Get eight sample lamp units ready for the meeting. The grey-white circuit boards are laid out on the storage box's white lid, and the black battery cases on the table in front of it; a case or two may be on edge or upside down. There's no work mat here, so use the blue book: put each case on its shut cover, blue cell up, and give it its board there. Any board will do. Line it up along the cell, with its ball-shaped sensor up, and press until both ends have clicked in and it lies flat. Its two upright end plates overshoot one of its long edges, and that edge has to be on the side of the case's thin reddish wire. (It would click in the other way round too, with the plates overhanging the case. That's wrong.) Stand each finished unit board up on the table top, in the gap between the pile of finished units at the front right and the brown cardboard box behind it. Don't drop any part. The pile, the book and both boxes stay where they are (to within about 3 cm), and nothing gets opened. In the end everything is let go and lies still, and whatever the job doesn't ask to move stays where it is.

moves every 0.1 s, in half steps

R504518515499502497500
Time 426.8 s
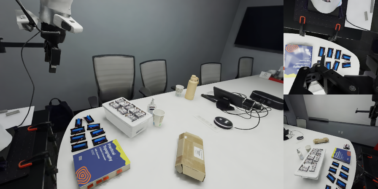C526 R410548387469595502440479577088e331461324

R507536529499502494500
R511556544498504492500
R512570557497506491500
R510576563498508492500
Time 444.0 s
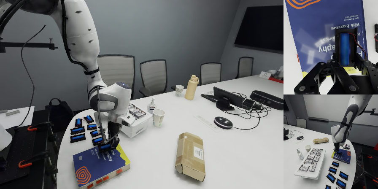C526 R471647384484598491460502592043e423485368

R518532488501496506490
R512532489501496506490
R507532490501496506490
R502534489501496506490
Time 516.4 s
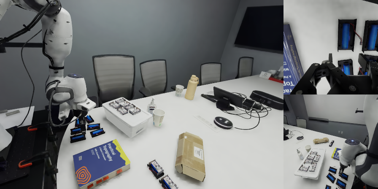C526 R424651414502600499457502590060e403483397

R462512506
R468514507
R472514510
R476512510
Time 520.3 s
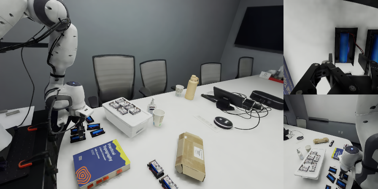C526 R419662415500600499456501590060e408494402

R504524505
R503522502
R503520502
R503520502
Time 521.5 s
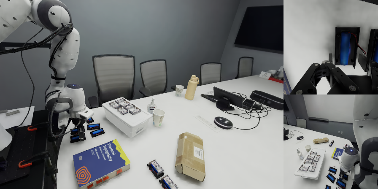C526 R419665415500600499456501590060e410498403

hold
hold
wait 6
R500496500502502501460
R500496500502502501460
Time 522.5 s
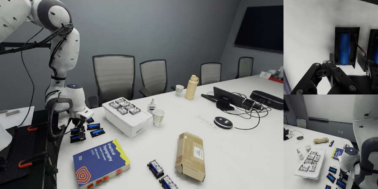C526 R419665415500600499456501590053e410498402

R500496500502502501460
R501496498500500500460
R500472500500500500460
R501450498500500500460
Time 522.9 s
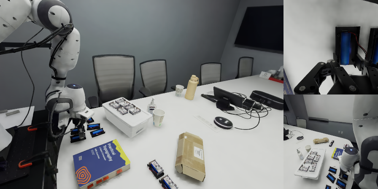C526 R420665415500600500456500590043e410496401

R514428490499498502460
R524416480499496502490
R543420466498492503490
R557428452498490503490
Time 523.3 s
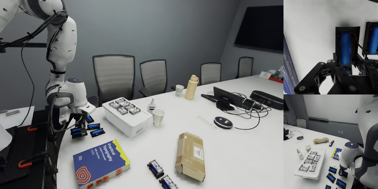C526 R424656415501600501455499589043e409488396

R568446443496488502490
R575460440496488502490
R575472440496486502490
R576480443498486503490
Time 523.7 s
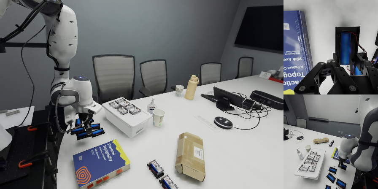C526 R435650407501600501451500587043e411482388

R579486448498484503490
R583488450498484503490
R586490452496484502490
R586490452497486501490
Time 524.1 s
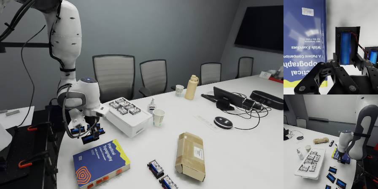C526 R445648400500600501446499584043e414481381

R585490454499486502490
R585490454498486503490
R586492452498484503490
R588494453498484503490
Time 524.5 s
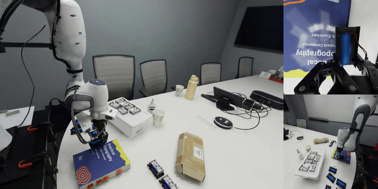C526 R458647392500600501441500581043e418481373

R563496468499488502490
R558502472499490502490
R551508479498490503490
R551512482498490503490
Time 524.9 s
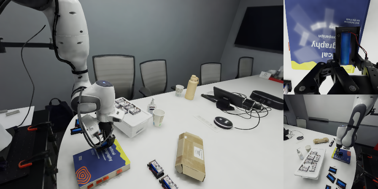C526 R467646387501600501438500578043e420482369

R542516488498490503490
R534526489498492503490
R525534493498494503490
R521540495498494503490
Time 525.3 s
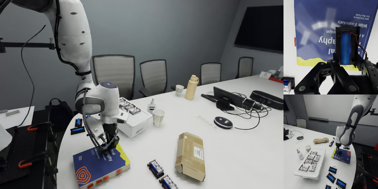C526 R471647385501600501436500577043e422483367

R518540495499494502490
R518538495
R515536496
R511534498
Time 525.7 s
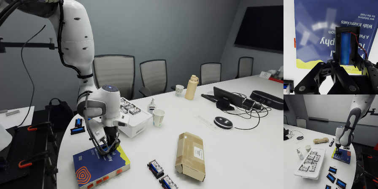C526 R472650384500600500436500577043e424486367

R507532500
R509526501
R509522501
R511516502
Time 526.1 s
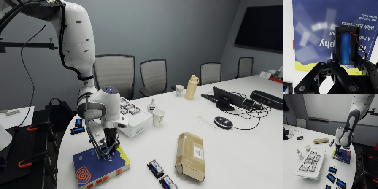C526 R471652384500600500436500577043e425487368

R511514502
R511514502
R511514502
R509514501
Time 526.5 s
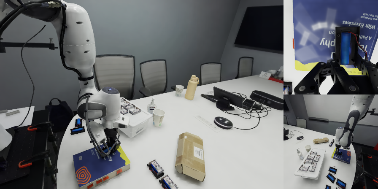C526 R472652384500600500435500576043e426488368

R506512502
R504508501
hold
hold
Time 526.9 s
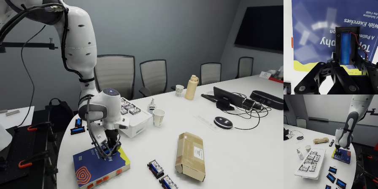C526 R473654384500600500434500575043e427489368

hold
hold
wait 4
R497498498
R497498498
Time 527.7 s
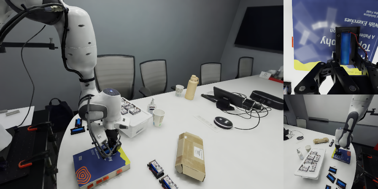C526 R473654385500600500434500575043e427489368

R497498498499500502518
R497496498499500502518
R497496498499500502518
R497496498499500502512
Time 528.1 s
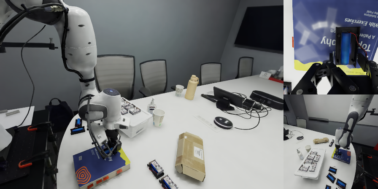C526 R473654384500600500434500575059e426489368

R497472501
R497448501
R499422509499506502500
R499402516499510502500
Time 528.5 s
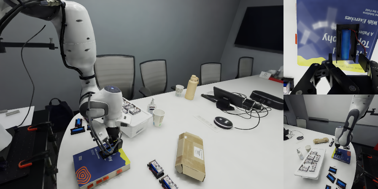C526 R475649385500600500434500575061e424486368

R500398532499522502500
R501400544501532503500
R505414559501542503500
R509428569501548503500
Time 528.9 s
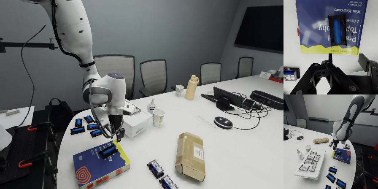C526 R477636391500600500444500583061e417478369

R516444576499554502500
R524458582499558502500
R531468586499560502528
R534474589501562503528
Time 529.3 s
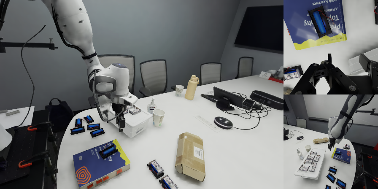C526 R480629403501600500467500594068e412475375

R537478588501562503525
R538484589501562503516
R539490588499562502508
R540494590498562503500
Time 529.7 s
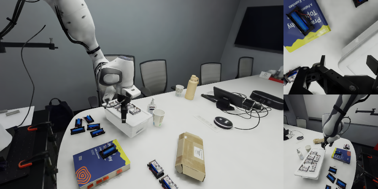C526 R485623416501600501495499600089e409476380

R542496592498562503500
R543496593498562503500
R544496591499562502500
R544498591499562502500
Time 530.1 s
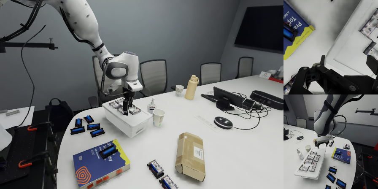C526 R490620429500600500523500597089e409480387

R544498591499562502500
R543500593498562503500
R541504589498560503500
R538508582498554503500
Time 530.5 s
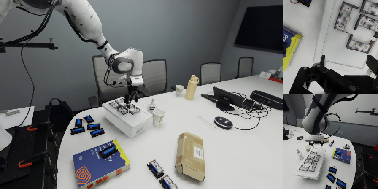C526 R495616441500600500548500588089e409485393

R535514570499548502500
R528526555499538502500
R522536542499532502500
R516540533498526503500
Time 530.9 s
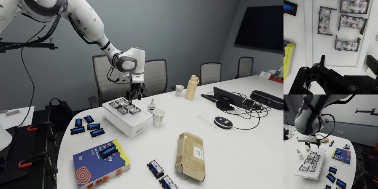C526 R498617448501600500561499579089e409490397

R514538526498522503500
R512534525499520504500
R509530523501516503500
R505530518501514503500
